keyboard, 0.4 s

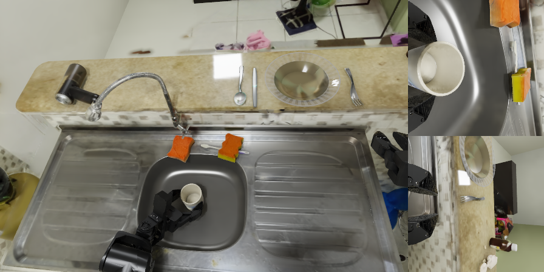R 364 582 350, 12 48 87, 99 0 -14, 30. L -161 932 352, 49 54 68, 81 0 -58, 76. Camera 979, -11 83 55, 99 13 0

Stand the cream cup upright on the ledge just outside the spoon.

L> d1 r36 w1 x16
